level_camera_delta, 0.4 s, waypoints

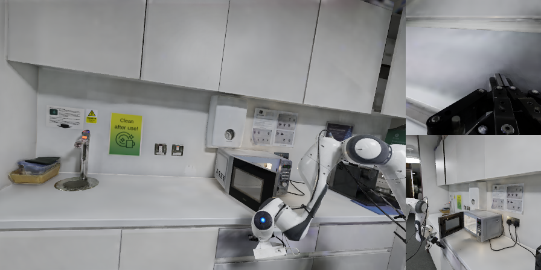R 372 600 953, 28 66 69, -94 33 6, 0. Camera 488, 1 10 99, 99 -12 0

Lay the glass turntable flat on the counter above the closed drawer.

R532469450503489497500
